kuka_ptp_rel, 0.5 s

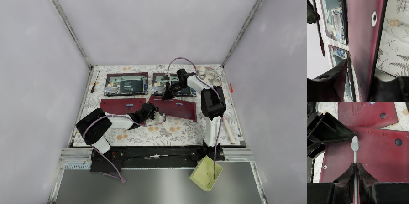R joints 17 120 90 -48 -66 -44, 344 -43 126, -18 90 -39, 88 -4 -48, 5. L joints -51 93 35 24 -10 64, 303 33 77, 66 -53 -54, -60 7 -80, 31. Camera -185 6 982, 50 2 -86, 0 -100 -2

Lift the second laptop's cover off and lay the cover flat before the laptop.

R: PTP_REL {A1 0.03, A2 0.05, A3 0.02, A4 -0.06, A5 -0.36, A6 0.11}
R: GRIP(0.0)
L: PTP_REL {A1 0.19, A2 1.62, A3 0.47, A4 0.08, A5 0.42, A6 -0.30}
L: GRIP(29.8)
